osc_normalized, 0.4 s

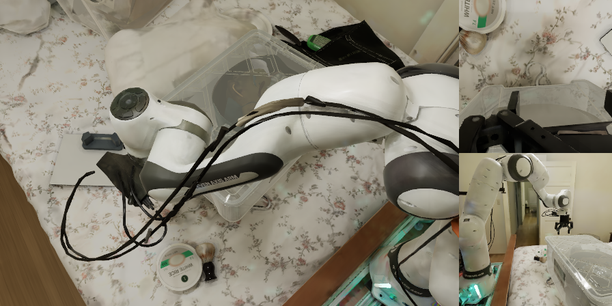R 557 344 251, 1 -1 -100, 99 11 1, 87. Camera 186 427 1069, 35 -29 -89, -64 -77 -1

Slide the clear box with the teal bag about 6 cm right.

[0.004, 0.026, 0.207, 0.000, 0.000, 0.000, -1.00]
